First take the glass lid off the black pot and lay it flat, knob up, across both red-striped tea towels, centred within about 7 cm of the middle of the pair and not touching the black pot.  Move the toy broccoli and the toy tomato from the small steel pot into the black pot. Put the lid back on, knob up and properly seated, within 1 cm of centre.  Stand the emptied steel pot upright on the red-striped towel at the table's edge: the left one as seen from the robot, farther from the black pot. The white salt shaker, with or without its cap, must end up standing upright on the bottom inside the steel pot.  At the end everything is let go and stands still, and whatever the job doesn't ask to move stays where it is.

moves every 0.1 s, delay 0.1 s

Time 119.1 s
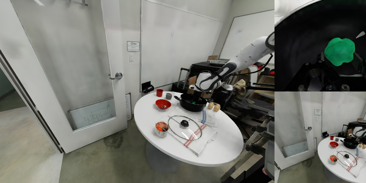C527 R654638445500600500512501401051e685493367

R501499497499500499520
R500500498500500500520
R500499500500500500512
R500484498
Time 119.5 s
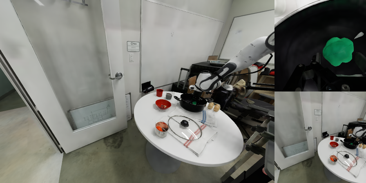C527 R654639444500600499513499401071e685492367

R501470496
R501455496
R501443494
R499429488
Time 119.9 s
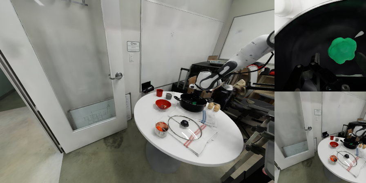C527 R654633446500600501513501401071e685487366

R497419483499500500500
R482422470499499500500
R469428459
R450451444498499500500
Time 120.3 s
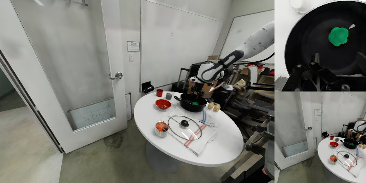C527 R649613444500600502516502401071e684474362

R438472435
R431487429499500499488
R429494429499500499488
R430495433501500500491
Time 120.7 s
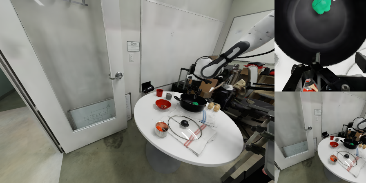C527 R627608426500600498519498402059e676465356

R431493437
R432492440503500501500
R432492441
R432492441502500501500
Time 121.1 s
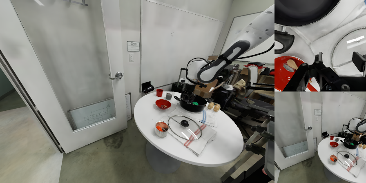C527 R603609408501600498521498402059e664464350

R431492442
R431493443502500501500
R430494445
R428495447502500501500
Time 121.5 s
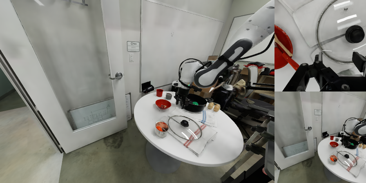C527 R581608389500600499524498403059e653464343

R426498447
R427504450501501500500
R427510452501501500500
R437527462
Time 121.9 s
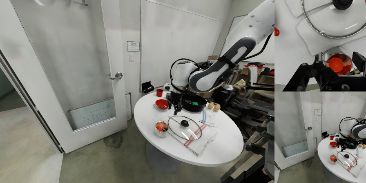C527 R559607371500600499526500404059e643469336

R446542471
R464547486
R478547499
R488532507
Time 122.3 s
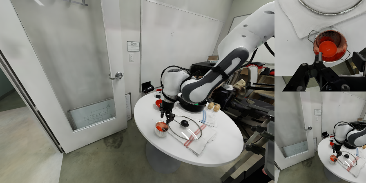C527 R547618361500600499527499404059e634479333

R492516510
R495501508
R497492505
R499491503
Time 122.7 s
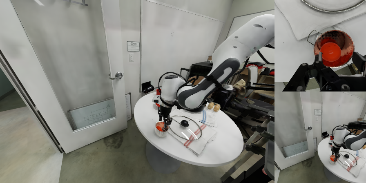C527 R546623363500600499526499404059e632485333

R500492502
R500492501
R500492501
R500492501
R500492501
R501493501
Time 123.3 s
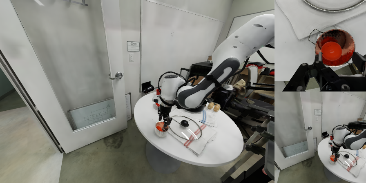C527 R545622363500600499525499403059e632484333

R502495500
R503497499
R504499499
R504500499
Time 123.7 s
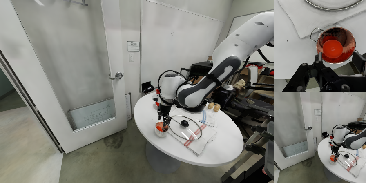C527 R545621363500600500524500403059e633483333

R503500499
R502500500
hold
hold
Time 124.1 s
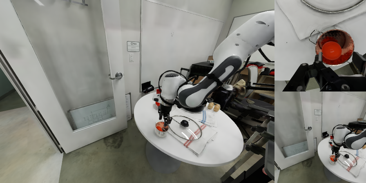C527 R546621363500600500524500403059e633483333

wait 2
R497511501
R496521502
R495528502
R494534502
R491536503
